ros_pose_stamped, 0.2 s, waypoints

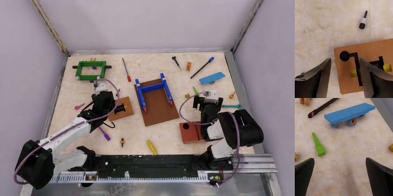R 329 -320 73, 96 -23 -15, -21 -97 13, 86. L 297 224 106, 83 13 -54, 16 -99 1, 49. Camera -159 -17 945, 49 3 -87, 0 -100 -3
right_pose: {position: {x: 0.3288, y: -0.3204, z: 0.0730}, orientation: {x: 0.756, y: -0.039, z: 0.643, w: 0.120}}
right_gripper: {position: 0.0864}
left_pose: {position: {x: 0.2969, y: 0.2244, z: 0.1060}, orientation: {x: -0.876, y: -0.072, z: -0.476, w: 0.036}}
left_gripper: {position: 0.0485}

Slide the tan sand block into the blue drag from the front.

left_pose: {position: {x: 0.2740, y: 0.2225, z: 0.0990}, orientation: {x: -0.900, y: -0.120, z: -0.415, w: 0.058}}
left_gripper: {position: 0.0489}
